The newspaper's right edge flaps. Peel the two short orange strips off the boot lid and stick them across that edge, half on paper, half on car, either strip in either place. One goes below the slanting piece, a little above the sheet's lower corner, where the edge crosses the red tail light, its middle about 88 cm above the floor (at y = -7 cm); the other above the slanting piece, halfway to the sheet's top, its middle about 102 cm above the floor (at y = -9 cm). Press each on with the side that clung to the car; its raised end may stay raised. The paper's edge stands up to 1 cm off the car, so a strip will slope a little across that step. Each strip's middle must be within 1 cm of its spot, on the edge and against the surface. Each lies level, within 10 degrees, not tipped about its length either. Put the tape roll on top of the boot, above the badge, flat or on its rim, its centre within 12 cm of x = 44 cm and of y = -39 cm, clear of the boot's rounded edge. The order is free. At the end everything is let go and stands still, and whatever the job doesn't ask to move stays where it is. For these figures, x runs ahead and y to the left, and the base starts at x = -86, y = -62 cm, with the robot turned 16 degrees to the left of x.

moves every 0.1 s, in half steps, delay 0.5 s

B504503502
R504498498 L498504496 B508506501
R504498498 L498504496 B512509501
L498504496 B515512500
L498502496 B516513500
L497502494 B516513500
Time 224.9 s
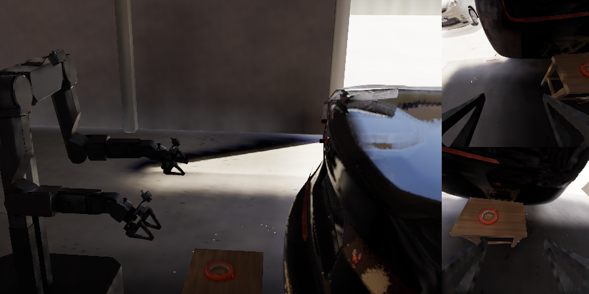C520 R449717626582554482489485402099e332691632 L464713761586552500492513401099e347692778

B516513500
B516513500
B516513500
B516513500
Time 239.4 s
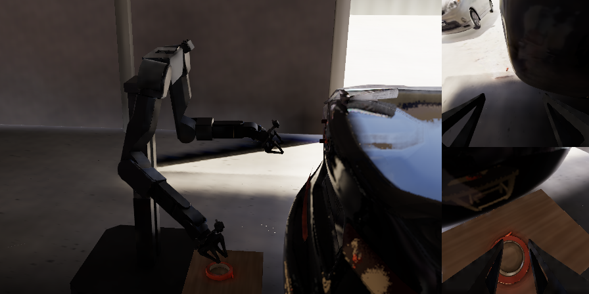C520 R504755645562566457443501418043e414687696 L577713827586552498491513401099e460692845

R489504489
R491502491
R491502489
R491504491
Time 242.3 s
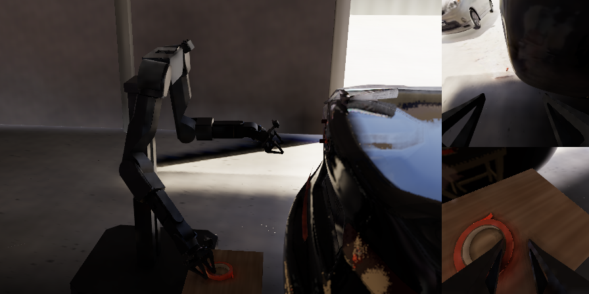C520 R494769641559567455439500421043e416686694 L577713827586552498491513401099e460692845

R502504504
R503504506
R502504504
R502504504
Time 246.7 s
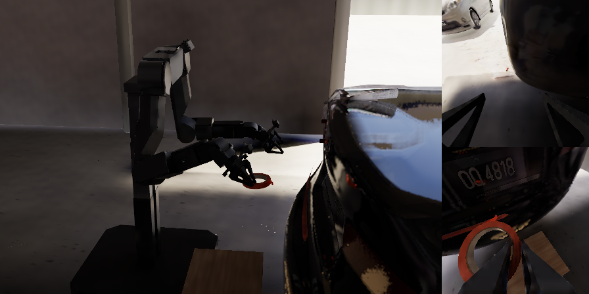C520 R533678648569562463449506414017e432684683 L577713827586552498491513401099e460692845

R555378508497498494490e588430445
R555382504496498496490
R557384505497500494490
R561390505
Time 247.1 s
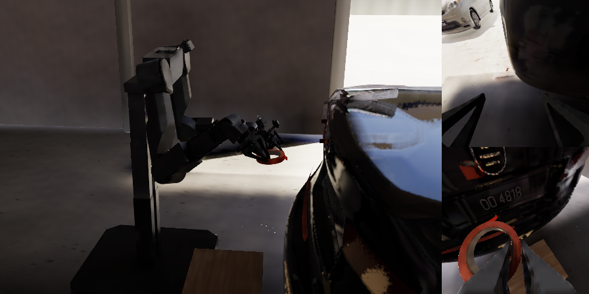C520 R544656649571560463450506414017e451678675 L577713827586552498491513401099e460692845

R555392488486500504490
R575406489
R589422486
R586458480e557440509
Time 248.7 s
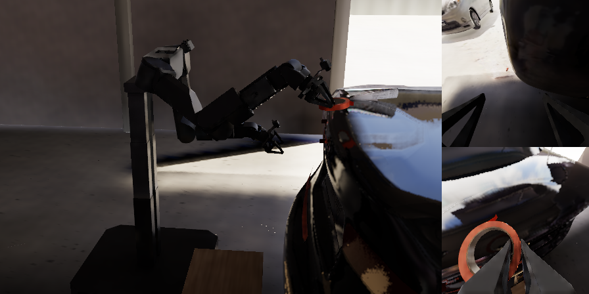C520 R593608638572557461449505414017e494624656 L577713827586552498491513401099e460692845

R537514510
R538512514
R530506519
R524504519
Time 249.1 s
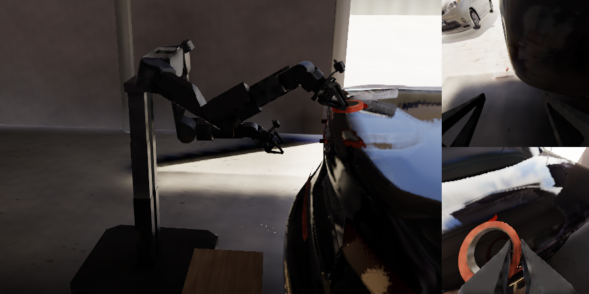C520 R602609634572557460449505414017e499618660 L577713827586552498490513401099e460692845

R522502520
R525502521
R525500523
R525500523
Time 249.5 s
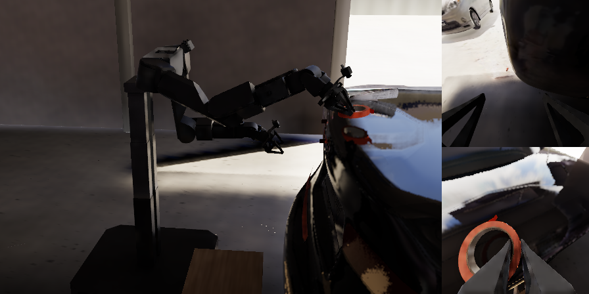C520 R607613631571558460448505414017e502616662 L577713827586552498490513401099e460692845

R525502521
R519498524
R515494524
R515490526502496496490
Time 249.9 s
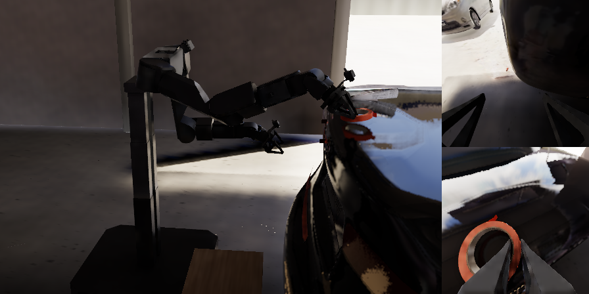C520 R609615630571558460448505415017e503615663 L577713827586552498490513401099e460692845

R513490527
R515488528500494496490
R515488528500494496490
R510490521
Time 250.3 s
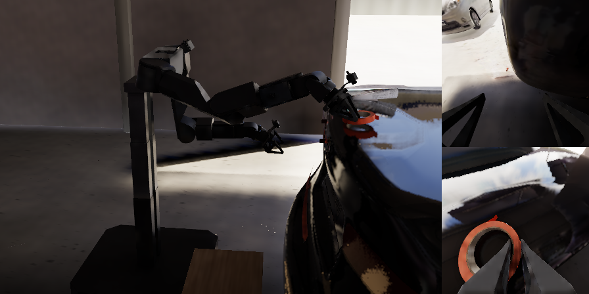C520 R610617630571558460448505415017e504614664 L577713827586552498490513401099e460692845

R505490511
R502490504
R502492504
R500494504
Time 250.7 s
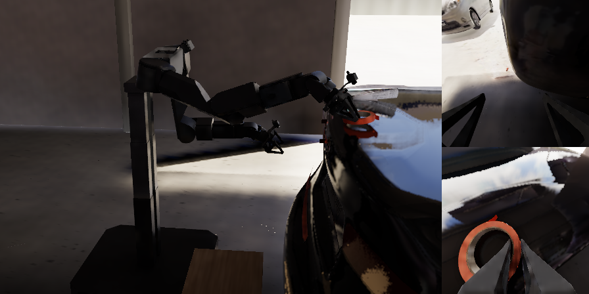C520 R611617631571558461448505414017e504614664 L577713827586552498490513401099e460692845

hold
hold
R500504500
R500506500
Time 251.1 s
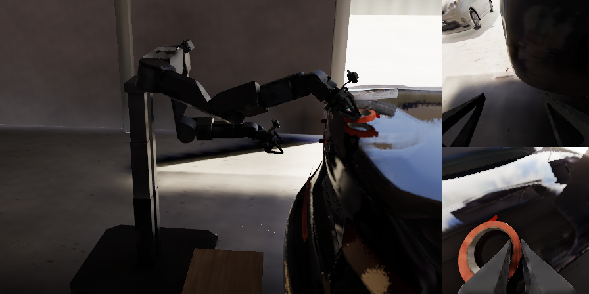C520 R612616632572558462449506414017e505614665 L577713827586552498490513401099e460692845

R500506500
R500506500
R500506500
R500506500
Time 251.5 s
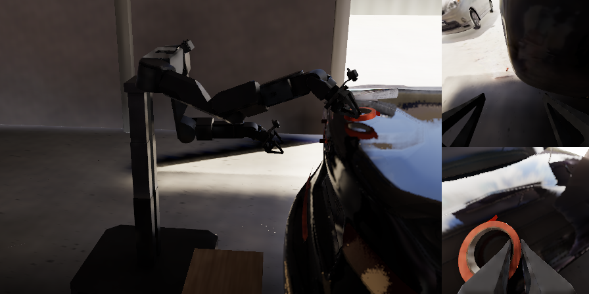C520 R612615633573557462450506414017e505614665 L577713827586552498490513401099e460692845

R500504500
hold
R500508500
R500512500
R500514500
R500516500
R500518500
R500514500
R500512500
R500514500
R498514500
R498520500
R498524500
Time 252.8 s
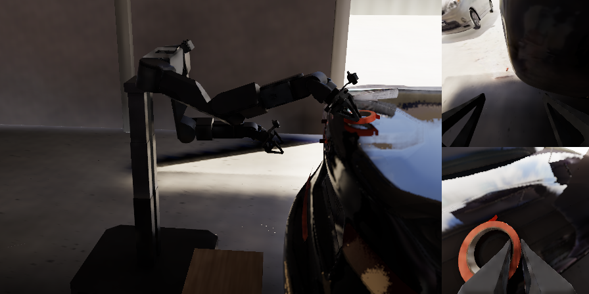C520 R612618633573557462450506414017e505615665 L577713827586552498490513401099e460692845

R500500500500500500490
hold
hold
hold
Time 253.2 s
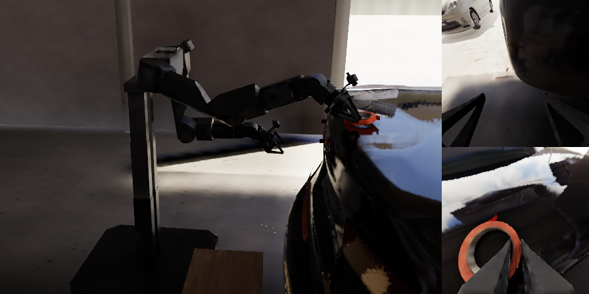C520 R612618633573556461450506414017e505616665 L577713827586552498490513401099e460692845

R494484503500500500514
R491464505500500500514
R480450515498496496512
R470438518495494493500
R459454531490488485500
R441484525490486485500
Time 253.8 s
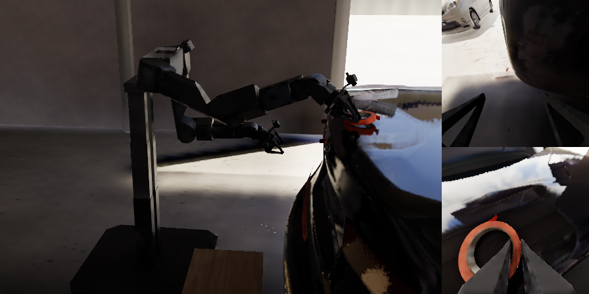C520 R612619633573556461450506414017e504616665 L577713827586552498490513401099e460692845

R438508523491486489500
R441494531490484485500
R440484541490482483500
R436480540488482481500
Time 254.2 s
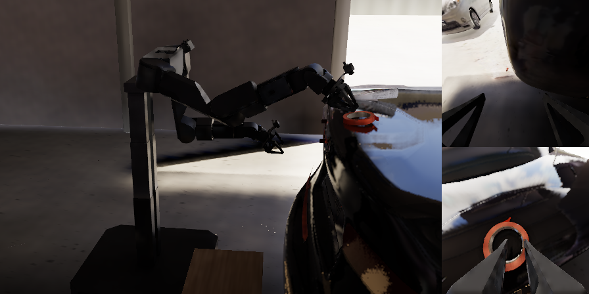C520 R610610641577554466455507411029e503618664 L577713827586552498490513401099e460692845

R454490521493488489500
R454498521493488489500
R447494532490486485500
R434494540488484483500
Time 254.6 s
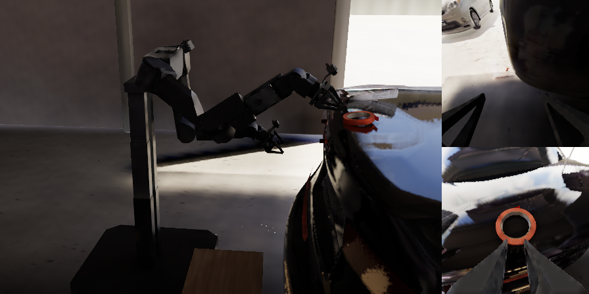C520 R601612650584547474467507406029e494629659 L577713827586552498491513401099e460692846

R456500523493488491500
R463504524493488489500e465534496
R462512535494486485500e458542501
R454526552494482485500
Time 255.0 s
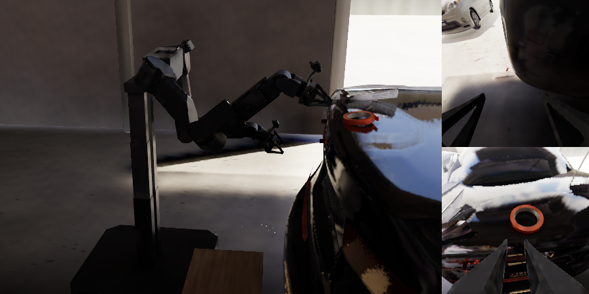C520 R593611658591538482478505403029e486637656 L577713827586552498491513401099e460692845

R468546556494482487500
R477546549496484484500
R483550546498486486500
R488538532499490492500
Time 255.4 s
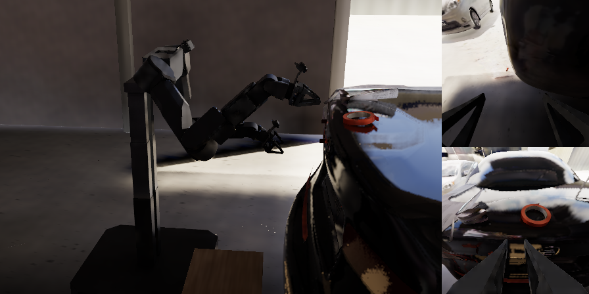C520 R585611666595528490489503401029e479644654 L577713827586552498491513401099e460692846

R494540535501490492500
R496542539500488486500
R495562547501486490500
R496556531502492496500
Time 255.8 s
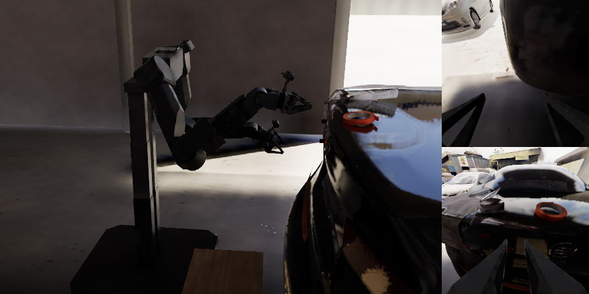C520 R580619676599517502502500400029e470652655 L577713827586552498491513401099e460692846

R505546528501494494500
R514548535499492492500
R514558531500492498500
R524550517
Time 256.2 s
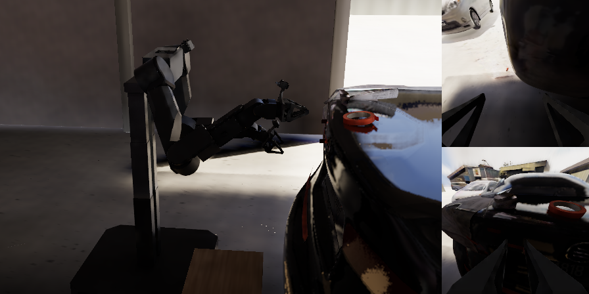C520 R579627684599507511511500401029e466658658 L577713827586552498491513401099e460692846

R533526504500500502500e522508518
R535518506
R528504501
R524504497
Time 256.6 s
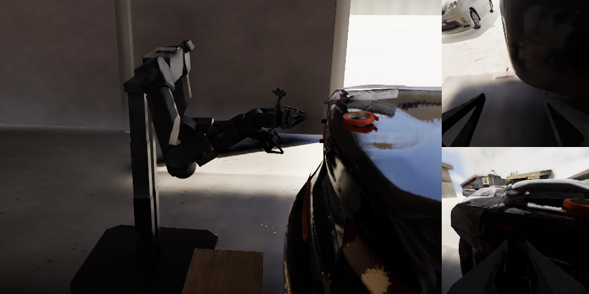C520 R580633692598499518518499402029e465663661 L577713827586552498491513401099e460692845

R520506498
R520504500
R520504500
R520502500
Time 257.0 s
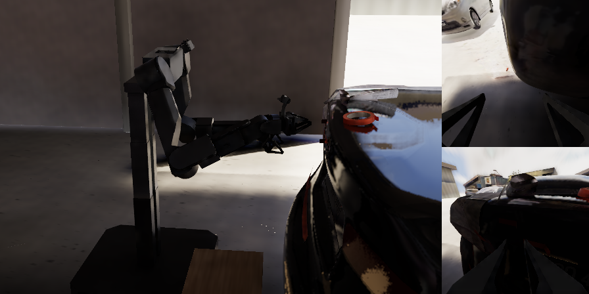C520 R584639694598500519519500402029e467665665 L577713827586552498491513401099e460692845

R518504500
R514504498
R510504497
R506504497
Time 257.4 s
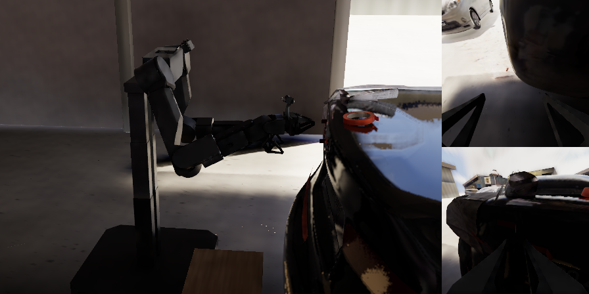C520 R588639695598500519519500402029e470664666 L577713827586552498491513401099e460692845

R504502498
R504502498
R504502498
hold
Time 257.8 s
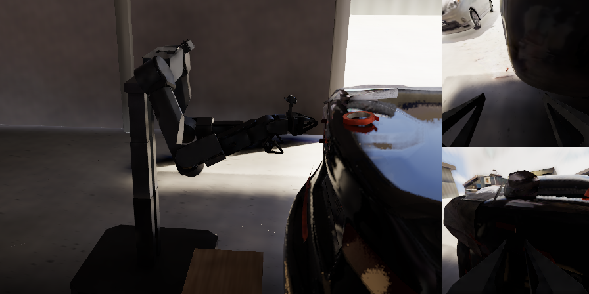C520 R590639695598500519519500402029e472664666 L577713827586552498491513401099e460692845

hold
hold
hold
R506500503500500500488
R511498505500500500488
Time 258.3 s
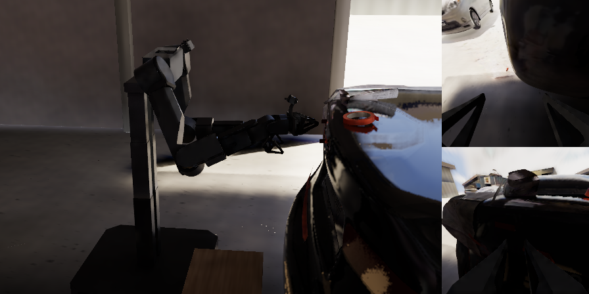C520 R591639695598500519519500402029e472664666 L577713827586552498491513401099e460692845

R511496505500498500493
R511498505
R512500501
R510500503
R513502505
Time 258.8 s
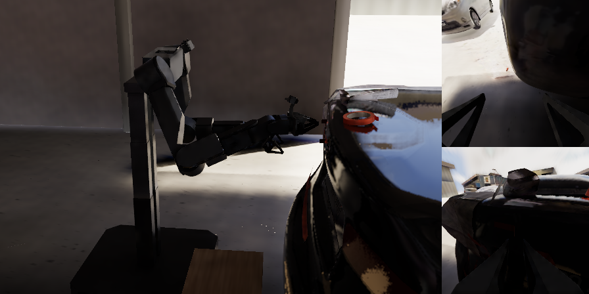C520 R591639695598501519519500402020e473664666 L577713827586552498491513401099e460692845

R515502504
R512502503
R510502501
R512504501
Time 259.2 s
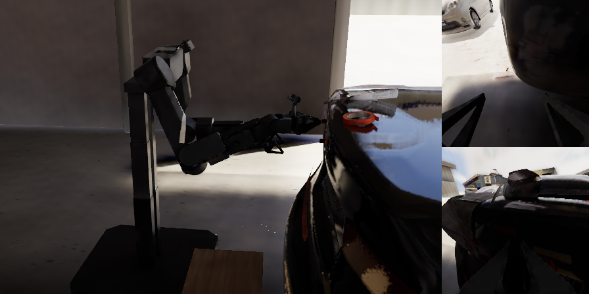C520 R593638696598501519519499402016e475663667 L577713827586552498491513401099e460692845

R512504503
R506502503
hold
hold
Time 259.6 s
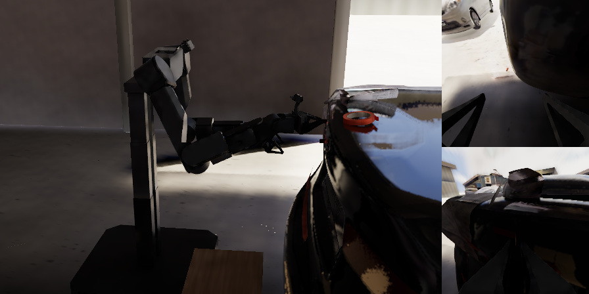C520 R596638696598500519519499402016e477662668 L577713827586552498491513401099e460692845

hold
R500502500500500500483
R500502500500500500483
R500502500500500500495
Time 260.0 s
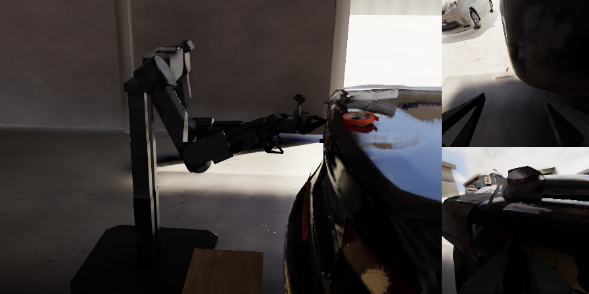C520 R598638696598500519519500402016e479662669 L577713827586552498491513401099e460692845

hold
hold
hold
hold
hold
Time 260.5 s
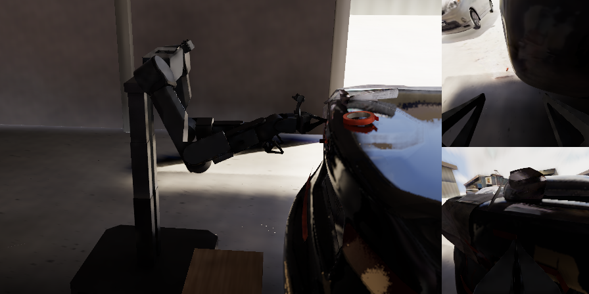C520 R597638697598500520520499402001e479662669 L577713827586552498491513401099e460692845

R480502502
R460502507
R451502528500494498499
R449504548498484498499
R469504566498476496499
R488502574499472494499
R497506565500476498500
R503514560500478500499
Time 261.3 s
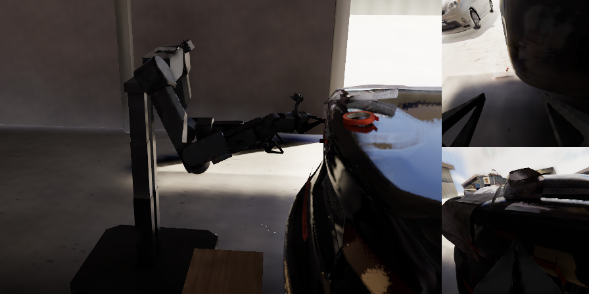C520 R595638698598500519519501402001e477663669 L577713827586552498491513401099e460692846

R508508568500474498499
R509506557502478498500
R518504534502488500500
R527504523500492500500
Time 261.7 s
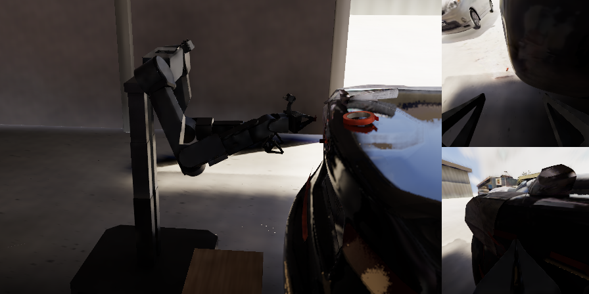C520 R590641710594500533533499406001e475665669 L577713827586552498491513401099e460692846

R520500520500494500499
R521496510
R521498506
R525498507
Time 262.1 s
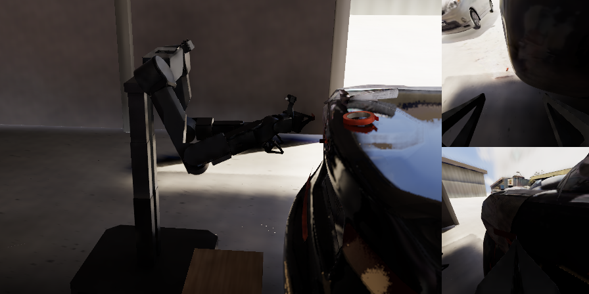C520 R591643721588499547547499412000e479664671 L577713827586552498491513401099e460692846

R515496506
R511498505
R511498505
R515496506
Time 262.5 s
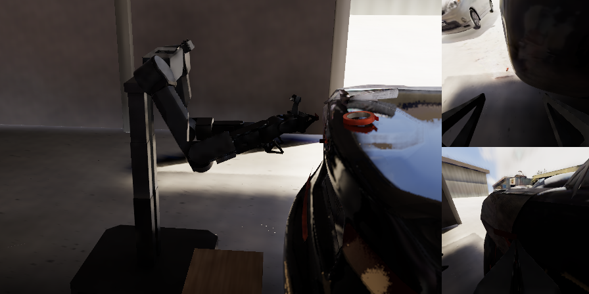C520 R595644724587500549549499413001e483662673 L577713827586552498491513401099e460692846

R515492506
R515494504
R511496505
R504496504
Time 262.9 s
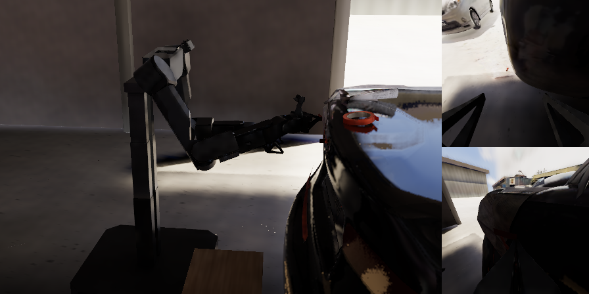C520 R599644724587500549549499413001e486661674 L577713827586552498491513401099e460692846

R500496504
R500496502
R500496502
R500496502
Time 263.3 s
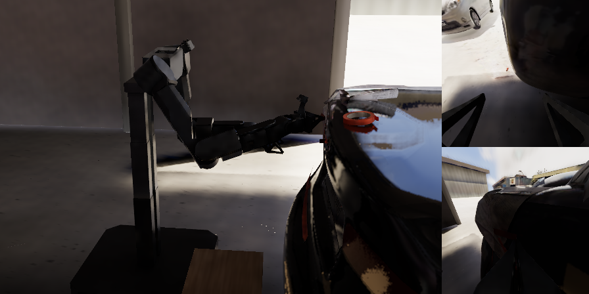C520 R601644724587500549549499413001e488660675 L577713827586552498491513401099e460692846

R500496502
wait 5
R500498500
R502498498
R504498498
R504498498
hold
hold
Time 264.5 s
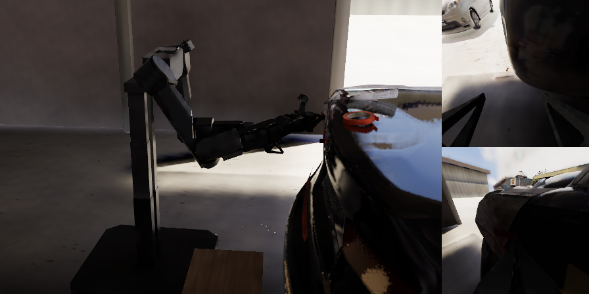C520 R602643725587499550550499413001e489660675 L577713827586552498491513401099e460692846

hold
hold
R500500502
hold
R504500502
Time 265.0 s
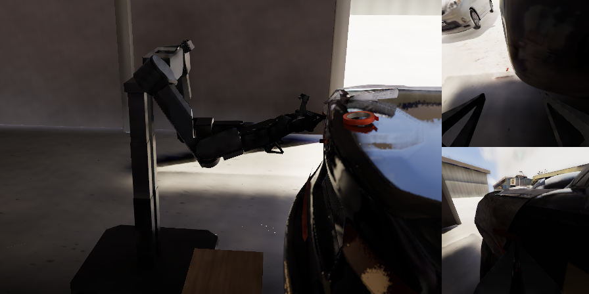C520 R602643725587499550550499413001e489659675 L577713827586552498491513401099e460692846

R506500501
R508500501
R508500503
R506500503
R506500501
R504500500
R504500500
R504500500
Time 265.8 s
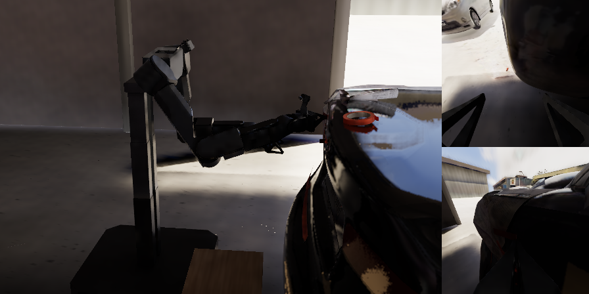C520 R603643724587499550550499413001e490659675 L577713827586552498491513401099e460692845

R504500500
R504500500
R504500500
R500500500500500500521
R498502498502500500521
R491502493500500500516
R484504488
R480504482
R476502485
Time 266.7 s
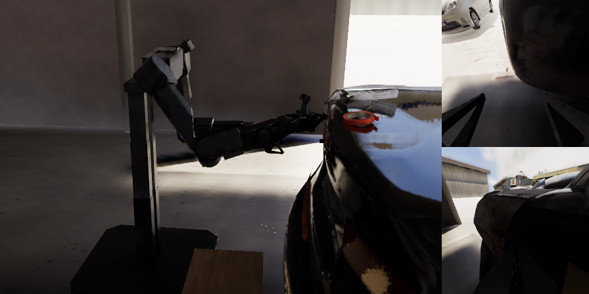C520 R603643724587499550550499413003e490659675 L577713827586552498490513401099e460692845

R464506472
R455506461
R449506444498504498500
R446506432498508498500
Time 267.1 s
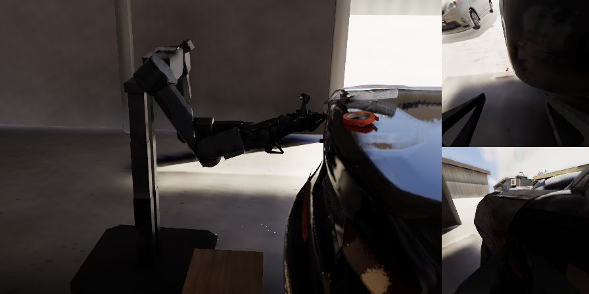C520 R603642725586499550550499414021e490659675 L577713827586552498490513401099e460692845

R454508437498508500500
R459508438498510500500
R462506432498512498500
R459508424498514500500
